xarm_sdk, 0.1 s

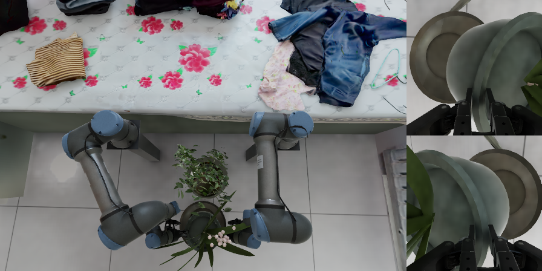R -545 -112 -386, 1 53 -85, 1 -85 -53, 20. L -545 108 -386, 1 -53 -85, -1 -85 53, 20. Camera -276 8 1126, 24 -1 -97, 0 -100 1
right.set_servo_cartesian([-544.9, -112.1, -386.2, -147.9, -0.7, 0.4])
right.set_gripper_position(193)
left.set_servo_cartesian([-544.6, 107.5, -386.3, 147.7, -0.8, -0.1])
left.set_gripper_position(194)

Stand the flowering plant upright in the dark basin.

right.set_servo_cartesian([-547.1, -107.3, -387.5, -147.1, -0.1, 0.2])
right.set_gripper_position(0)
left.set_servo_cartesian([-547.2, 100.6, -385.4, 146.8, -0.2, 0.3])
left.set_gripper_position(3)
